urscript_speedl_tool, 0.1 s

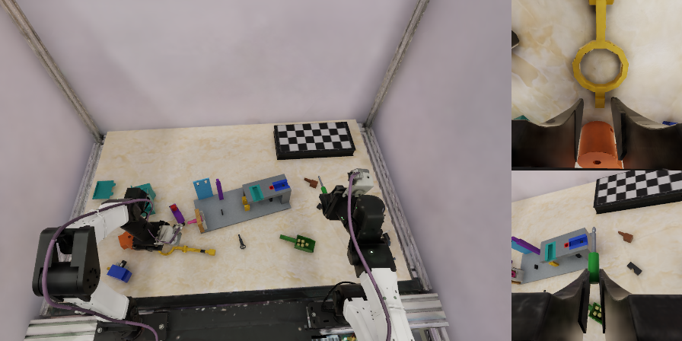R 202 756 426, -24 30 92, 94 31 15, 13. L -346 965 362, 30 95 -3, -13 1 -99, 39. Camera 983, 0 83 56, 100 0 0

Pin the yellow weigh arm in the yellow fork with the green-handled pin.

speedl(in_tool([0.000, 0.000, 0.000, 0.00, 0.00, 0.00]), a=5) # right
rq_move(255) # right
speedl(in_tool([0.000, 0.000, 0.000, 0.00, 0.00, 0.00]), a=5) # left
rq_move(255) # left
